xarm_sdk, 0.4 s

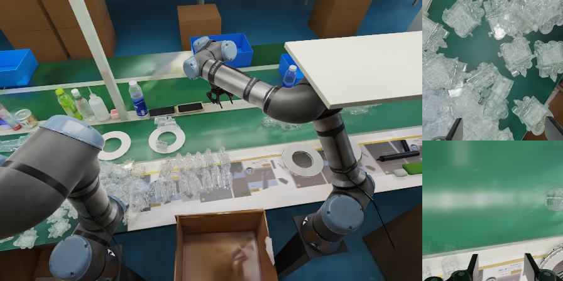R 610 -161 205, -24 -34 -91, 9 -94 33, 52. L 254 711 147, -7 1 -100, -87 -50 6, 87. Camera -221 47 960, 63 -10 -77, -16 -99 0
right.set_servo_cartesian([610.3, -160.8, 204.7, 160.1, 14.9, -0.1])
right.set_gripper_position(505)
left.set_servo_cartesian([253.8, 711.2, 146.6, 176.8, 2.2, -60.3])
left.set_gripper_position(847)

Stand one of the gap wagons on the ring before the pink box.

right.set_servo_cartesian([610.5, -160.7, 204.7, 160.1, 14.9, -0.1])
left.set_servo_cartesian([212.5, 704.0, 119.7, 184.1, 11.0, -26.7])
left.set_gripper_position(850)
